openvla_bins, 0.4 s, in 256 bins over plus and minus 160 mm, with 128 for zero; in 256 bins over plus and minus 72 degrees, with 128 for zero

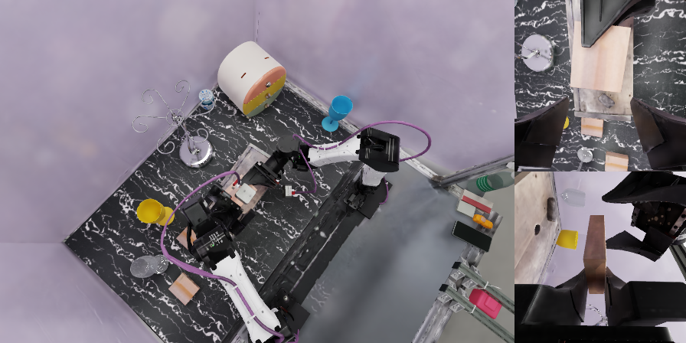R -46 42 842, -64 74 -21, 14 -15 -98, 21. L -88 107 801, 27 -40 88, 79 61 3, 90. Camera 1056, 1 -28 -96

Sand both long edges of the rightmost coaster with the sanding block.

128 129 129 83 182 114 0 123 137 139 147 130 108 255
